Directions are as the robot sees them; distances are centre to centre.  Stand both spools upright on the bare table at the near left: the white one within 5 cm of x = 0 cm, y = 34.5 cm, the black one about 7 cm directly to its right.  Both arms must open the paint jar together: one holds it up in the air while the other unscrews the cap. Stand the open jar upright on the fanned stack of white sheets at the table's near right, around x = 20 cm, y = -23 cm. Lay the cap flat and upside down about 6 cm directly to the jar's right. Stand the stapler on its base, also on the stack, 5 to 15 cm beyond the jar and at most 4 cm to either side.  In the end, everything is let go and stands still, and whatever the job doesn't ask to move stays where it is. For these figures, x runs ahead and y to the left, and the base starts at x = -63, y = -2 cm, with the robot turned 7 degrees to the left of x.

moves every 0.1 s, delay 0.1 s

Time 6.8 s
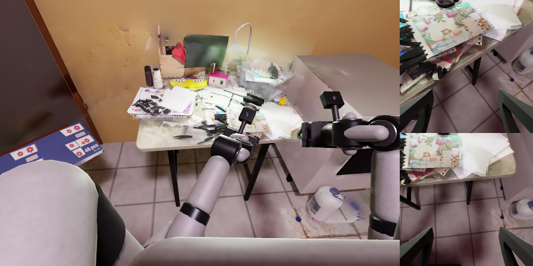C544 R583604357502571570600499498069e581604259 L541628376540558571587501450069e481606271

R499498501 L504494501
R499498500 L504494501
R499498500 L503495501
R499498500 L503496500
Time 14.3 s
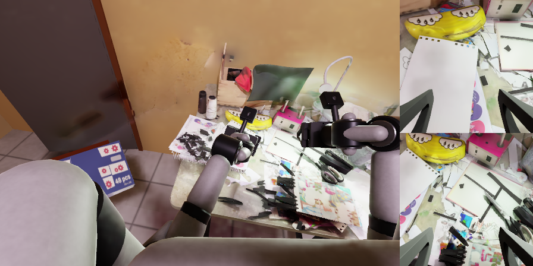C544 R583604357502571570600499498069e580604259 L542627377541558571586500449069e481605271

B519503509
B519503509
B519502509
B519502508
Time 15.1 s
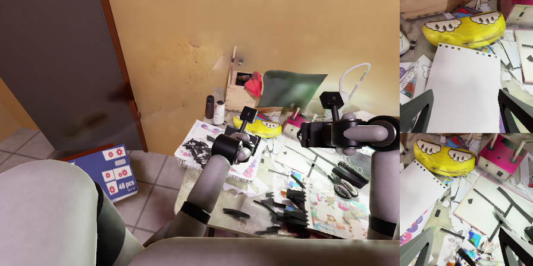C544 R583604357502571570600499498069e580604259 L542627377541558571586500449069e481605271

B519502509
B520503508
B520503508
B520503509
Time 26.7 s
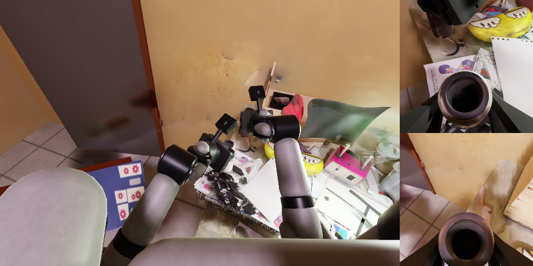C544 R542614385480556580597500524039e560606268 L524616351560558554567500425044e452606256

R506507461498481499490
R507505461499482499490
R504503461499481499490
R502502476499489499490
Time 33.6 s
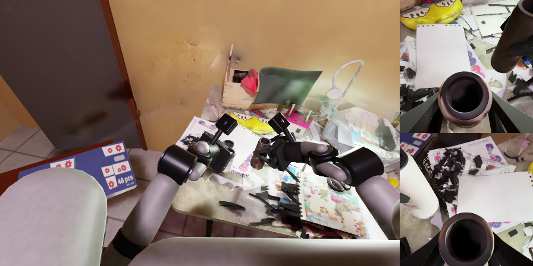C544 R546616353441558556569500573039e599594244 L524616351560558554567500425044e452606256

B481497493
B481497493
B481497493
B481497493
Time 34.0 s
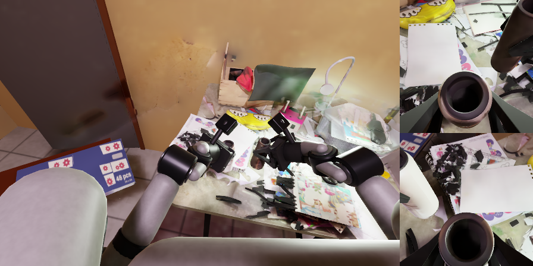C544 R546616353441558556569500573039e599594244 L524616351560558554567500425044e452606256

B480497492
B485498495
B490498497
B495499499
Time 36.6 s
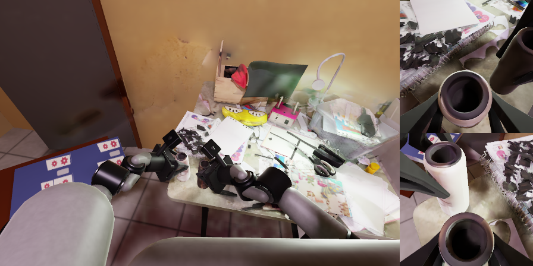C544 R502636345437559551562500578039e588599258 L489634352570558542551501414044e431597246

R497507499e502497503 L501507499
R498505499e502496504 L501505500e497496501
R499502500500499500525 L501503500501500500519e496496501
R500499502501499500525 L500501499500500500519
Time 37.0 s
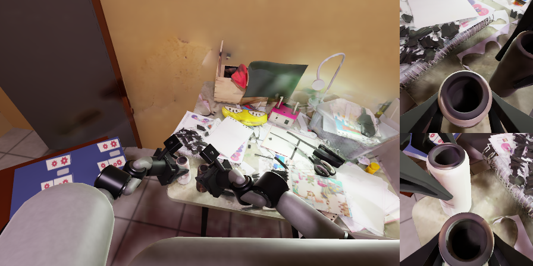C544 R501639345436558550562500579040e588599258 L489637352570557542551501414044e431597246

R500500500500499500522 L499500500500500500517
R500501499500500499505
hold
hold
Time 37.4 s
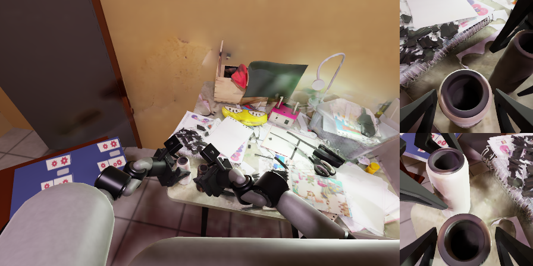C544 R501639345436558550561500579061e589598258 L489637352570557542551501414061e430597245

hold
R511486493501499501500 L492479494499501501500
R522473484502498503500 L484459489499503502500
R524473485503496505500 L489453491499507504500
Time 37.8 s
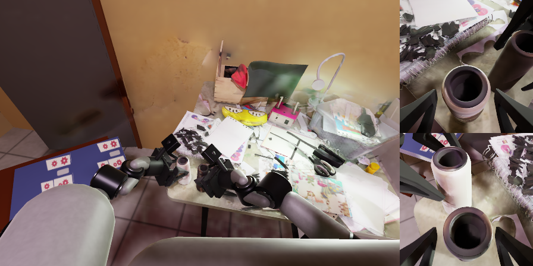C544 R505633343434556551561499579061e593596256 L485629351570558542551502414061e427595246

R519484486503494506500 L498463491497509505500
R514489487502494505500e527476494 L501469493497508504500
R520488492503492507500e529470498 L506469499499510508500e479472525
R528486500505490508500 L515472500499513510500e478463536
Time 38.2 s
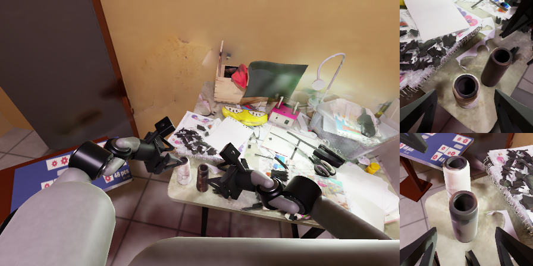C544 R512627338425546547554501584061e603588251 L485617349569565532541501409061e421587251

R536492508505490506500 L519480502500513511500
R534501507501490505500 L520488504502511511500
R529503506500492504500 L517494504501510509500
R529499508501493505489 L515497505501509509489
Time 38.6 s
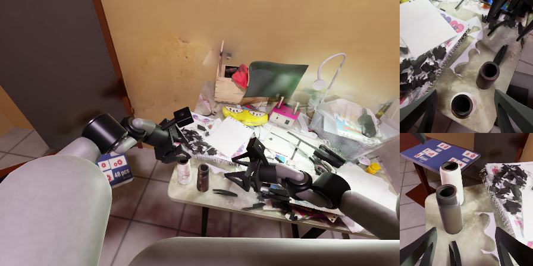C544 R526625343416537539542500591061e611579252 L494612349565574520523506403061e417576264

R531497509502492506489e506488505 L517496507502509510489
R531499509502493504494e504491506 L521494505502509508494e505480528
R531497502502494503500 L521493508502509509500e507479530
R532495495502494504500 L521493510503510511500
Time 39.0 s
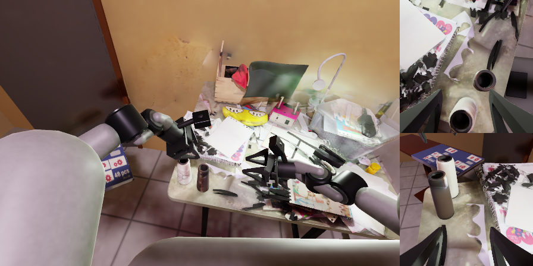C544 R538624346410530532533500594050e613576252 L501614350556582513509510401049e419571274

R527499494501496502500 L519492507503509507500
R524504484 L520492506502508506500
R524499477 L521497505501509509500
R524500476499498501500 L523496503501510508500
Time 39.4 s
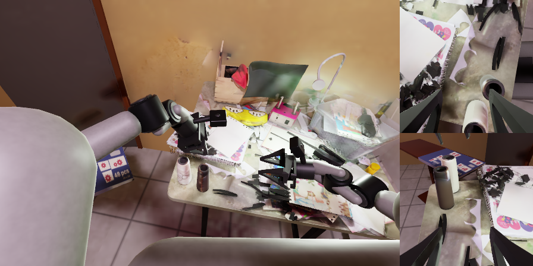C544 R550624341409528530531499595050e616570251 L508614351547588508495512401049e424566284

R522500474 L522492507503509507500
R524501472 L522495506502510508500
R524502473499499500500 L523495503501510508500e520485523
R524501475 L523494504502510508500e520484522
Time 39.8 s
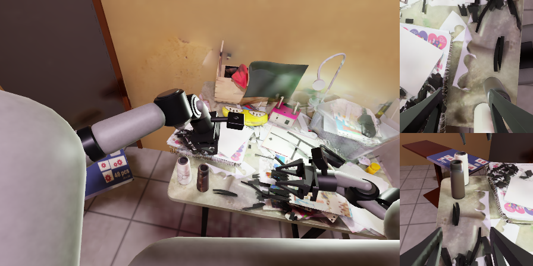C544 R559623331407525528529500596050e621558250 L516614353537593504481512402049e431562293

R527502475 L521495504502511509500
R526503475499501500500 L521497503501510508500
R514503485 L521500502501512509500
R504501495 L521503502501514511500
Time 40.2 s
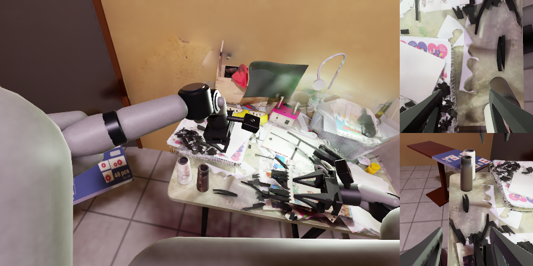C544 R567624322407525528529500596050e622549253 L522614355525597502466511406049e439557300

L516501500501509507500
R500498501 L515499501501508506500
R500498501 L513503500501509508500
L514504499500510508500
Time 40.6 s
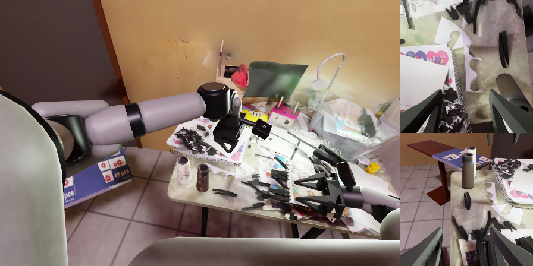C544 R568624323407525528529500596050e622548253 L527617355514599500454507411049e446554304

L511499499500506505500
L508499500500505504500e512487507
L507501499500505505500e513486507
L510500500501506504500
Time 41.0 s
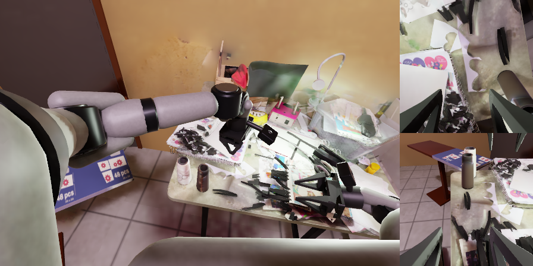C544 R568624322407525528529500596050e622548253 L529619355506600499447502415049e452552307

L512498500501506504500
L510501499500506505500
L507501499500505504500
L505499499500503502500e508490503
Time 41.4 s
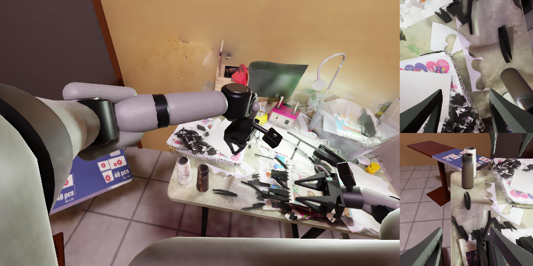C544 R567624322407525528529500596050e622549253 L532620356502600500441501419049e456549309

L503498498e505491502
L504496500
L504497499
L504497499
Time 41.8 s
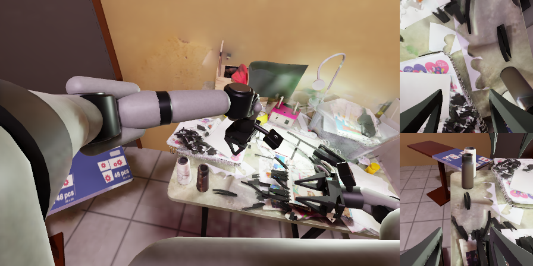C544 R567624322407525528529500596050e622549253 L532620355500600499441499419049e457548309

L503498499
L502498499
L501498499
hold
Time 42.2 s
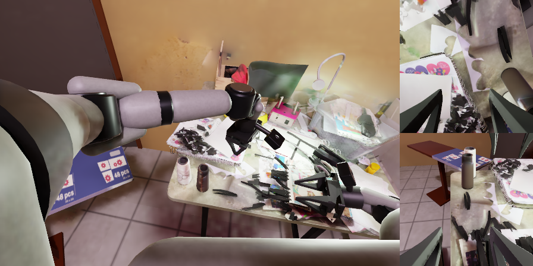C544 R568624322407525528529500596050e623549253 L533619355500600499440500420049e459548310

hold
B502496495
B505492490
B508488486
B511485484
B512485484
B512484484
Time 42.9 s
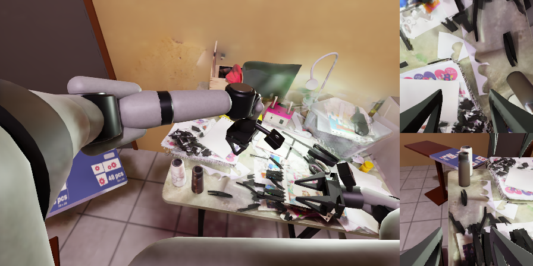C544 R568624322407525528529500596050e622549253 L533619355500600499440500420049e458548309

B512485485
B512485485
B512485485
B512485484
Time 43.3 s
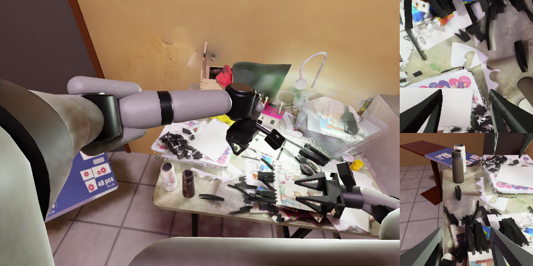C544 R568624322407525528529500596050e622549253 L533619355500600499440500420049e458548309

B512484484
B512484484
B512484484
B512485485
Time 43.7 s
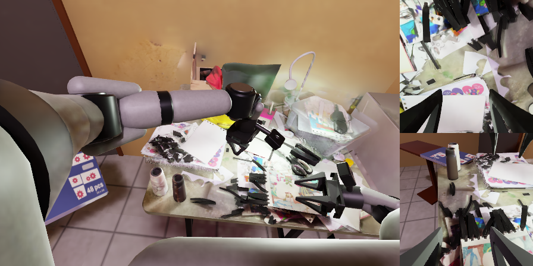C544 R568624322407525528529500596050e622549253 L533619355500600499440500420049e458548309

B512485485
B512485485
B512485484
B512484484
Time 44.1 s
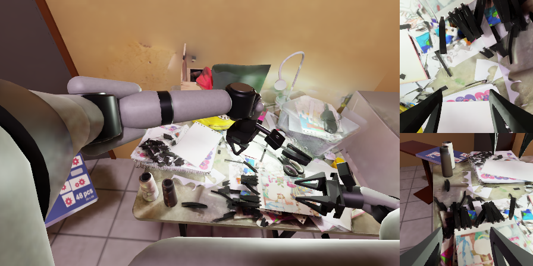C544 R568624322407525528529500596050e622549253 L533619355500600499440500420049e458548309

B512485484
B512485484
B512485485
B512485485
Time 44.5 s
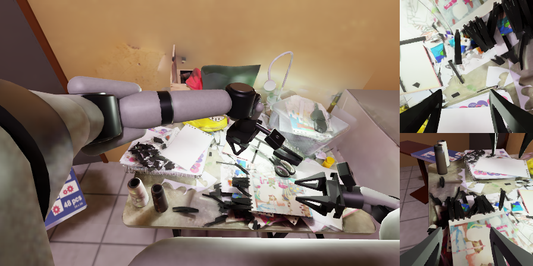C544 R568624322407525528529500596050e622549253 L533619355500600499440500420049e458548309

B512484485
B512484484
B512484484
B512485484
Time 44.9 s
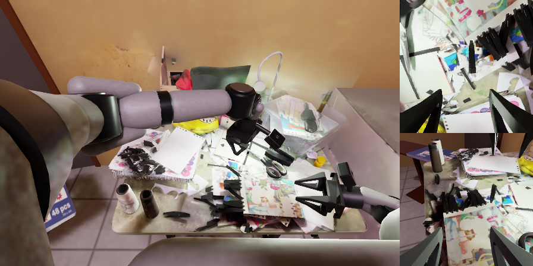C544 R568624322407525528529500596050e622549253 L533619355500600499440500420049e458548309

B512485484
B512485485
B512485485
B513485485
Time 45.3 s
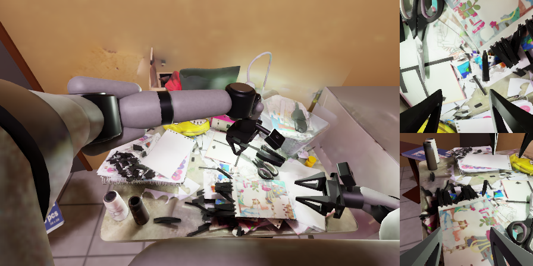C544 R568624322407525528529500596050e622549253 L533619355500600499440500420049e458548309

B513485484
B513485484
B512485484
B512485484
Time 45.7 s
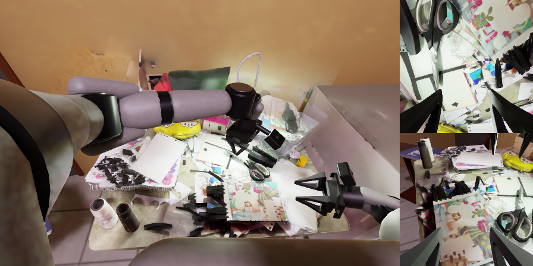C544 R568624322407525528529500596050e622549253 L533619355500600499440500420049e458548309

B512485485
B512485485
B512484485
B512484484
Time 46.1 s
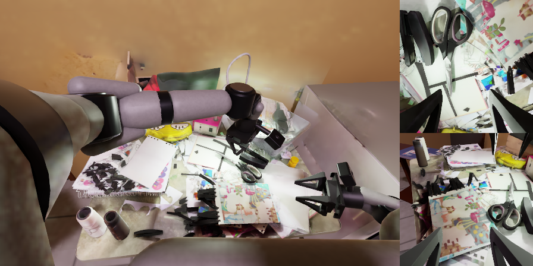C544 R568624322407525528529500596050e622549253 L533619355500600499440500420049e458548309

B512484484
B512485484
B512485485
B513485485
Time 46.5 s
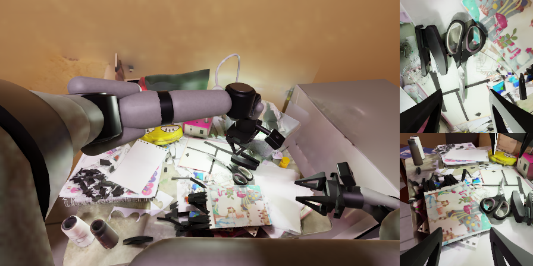C544 R568624322407525528529500596050e622549253 L533619355500600499440500420049e458548309

B513485485
B513485484
B512485484
B512485484
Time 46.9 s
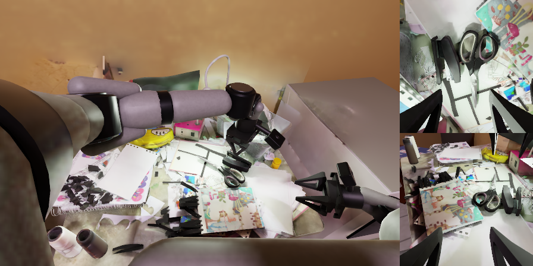C544 R568624322407525528529500596050e622549253 L533619355500600499440500420049e458548309

B512485485
B512485485
B512485485
B512485484
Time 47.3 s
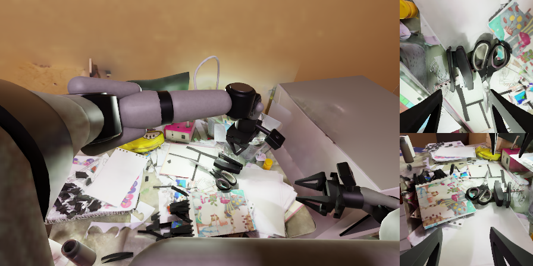C544 R568624322407525528529500596050e622549253 L533619355500600499440500420049e458548309

B512485484
B513485484
B513485484
B513485484
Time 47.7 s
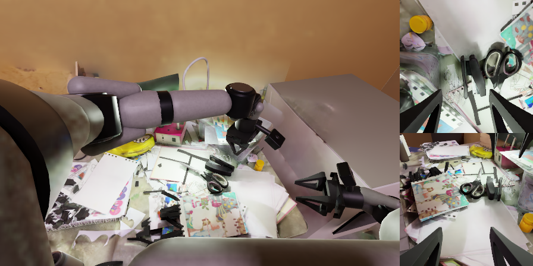C544 R568624322407525528529500596050e622549253 L533619355500600499440500420049e458548309

B512485484
B512485485
B512485485
B512485485
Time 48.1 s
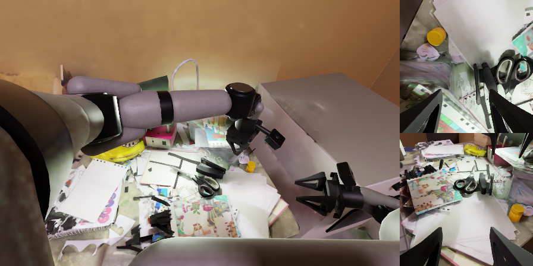C544 R568624322407525528529500596050e622549253 L533619355500600499440500420049e458548309

B513485484
B513485484
B513485484
B512485484
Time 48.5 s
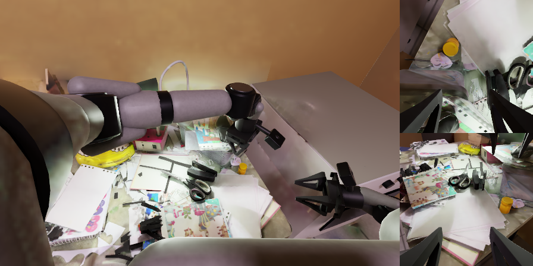C544 R568624322407525528529500596050e622549253 L533619355500600499440500420049e458548309

B512485485
B509489490
B506493494
B504496498
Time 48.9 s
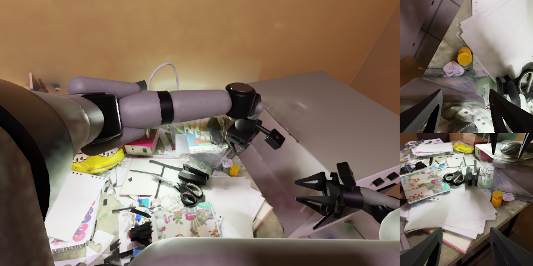C544 R568624322407525528529500596050e622549253 L533619355500600499440500420049e457548309

hold
hold
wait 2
L499514501
L498528501
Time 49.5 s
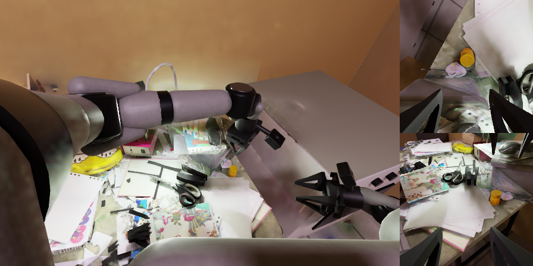C544 R568624322407525528529500596050e622549253 L533621356501600501440501420049e458550309

L496535499
L498523497
L500516500
L501515502
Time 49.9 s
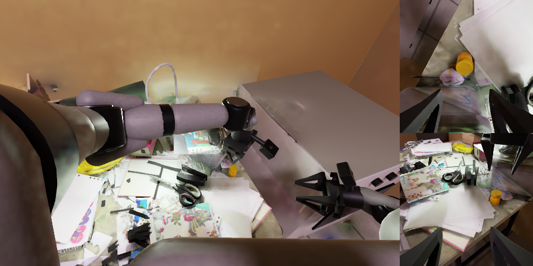C544 R568624322407525528529500596050e622549253 L532630356500600500440500420049e459554308

L499517500
L498516499
L500512499
L500510500
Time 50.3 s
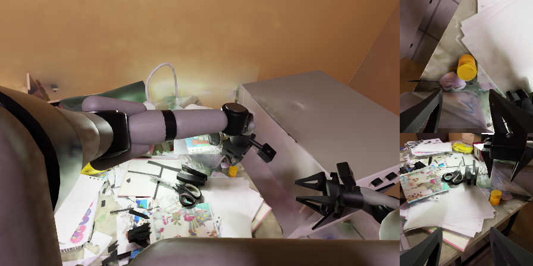C544 R568624322407525528529500596050e622549253 L531635356500600500440500420049e460556308

L500509500
L499509500
L499510499
L499509499
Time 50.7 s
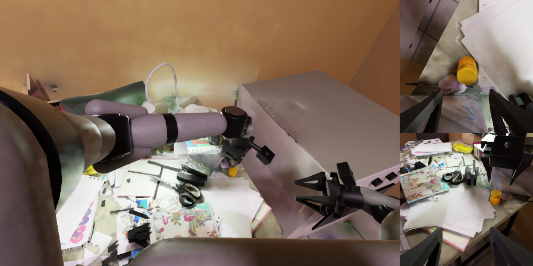C544 R568624322407525528529500596050e622549253 L531638356500600500440500420049e460557308

L500506499
L500502499
hold
hold
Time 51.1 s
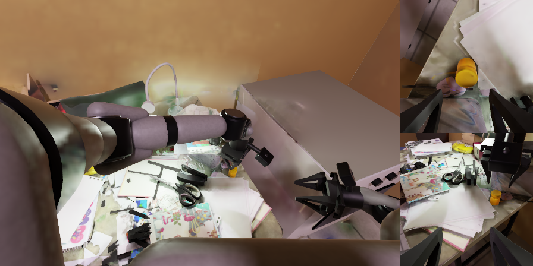C544 R568624322407525528529500596050e622549253 L531640356500600500440500420049e461558308

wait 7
L501508500
L503517499
L502519497
L502514497
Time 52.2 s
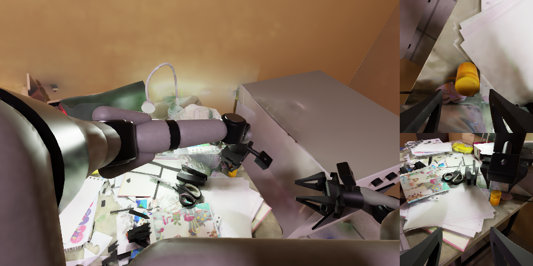C544 R568624322407525528529500596050e622549253 L531645355500600499440499420049e462560307

L501506500
L500502501
L500500501501500500460
L500499501501500500460
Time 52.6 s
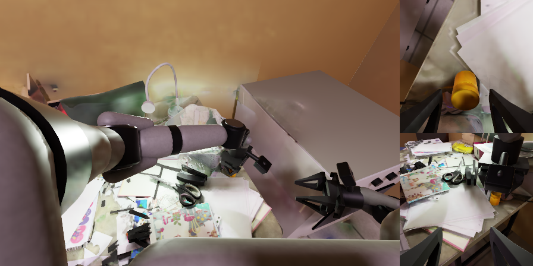C544 R568624322407525528529500596050e622549253 L531648355500600500440500420035e463562307

L500498500501500500465
L500498500500499500474
L500498500500500500474
L500498500500500500474
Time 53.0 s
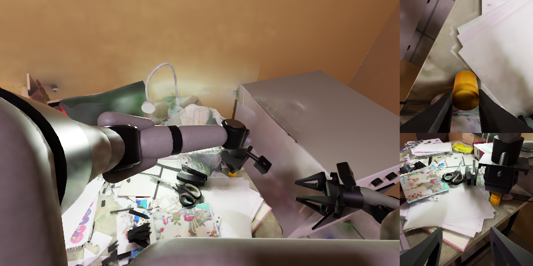C544 R568624322407525528529500596050e622549253 L532647355500600500439500421026e462560307

L499484498500503500490
L498469496500507500490
L496464497500507500490
L492466493500508501490
L489467486499511501490
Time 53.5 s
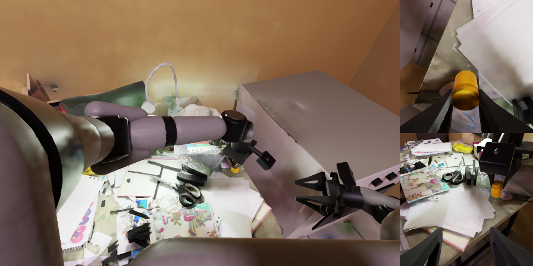C544 R568624322407525528529500596050e622549253 L532636353501600501432502426026e458556307

L491473488499509501490
L488477486500510501490
L486480477499514501490
R486500506500494502505 L486485476499515501490
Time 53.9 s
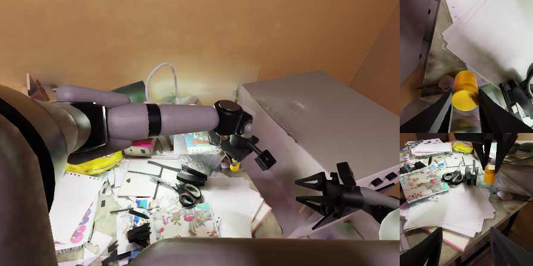C544 R568624322407525528529500596050e621552252 L529627345501600500420501440026e451549306

R472502511501489504505 L486489482500513501490
R469502511501489506500 L488493484500511501490
R469503511500490507500 L489493484500511500490
R468500516501489507500 L490492484501512500490
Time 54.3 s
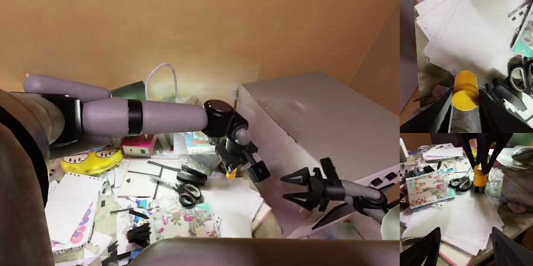C544 R557627326403519514515503599053e617568248 L524625338501600499411500455026e445544304

R469496518503489506500 L490492485501511500490
R468497516502489505500 L494494493500524500490
R466499515501489505500 L497496501501538500490
R470499512501491505500 L497497507501533500490
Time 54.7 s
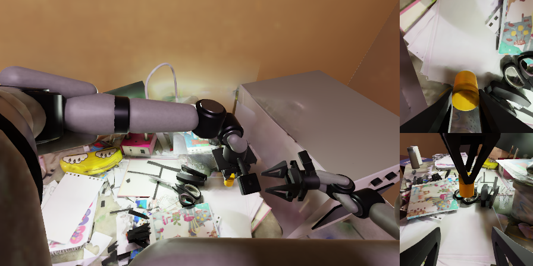C544 R544627332401511499500502600053e608583252 L521624332500600499400500490026e443541303

R471498508501494503500 L501495506501534500490
R473500504501495501500 L504495503501537499490
R475500501500496501500 L503495504501532499490
R485500501 L503495504501518499490
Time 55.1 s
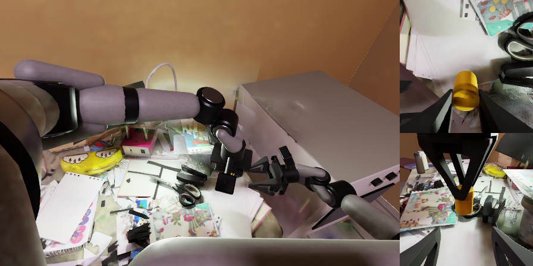C544 R533628335401508493493500600053e602589257 L521624333500600499408500540026e447540306

R489500500 L503495504501516500490
R488501499 L502496503501518500490
R487501498 L502496504501516499490
R488499499 L502496502500513499490
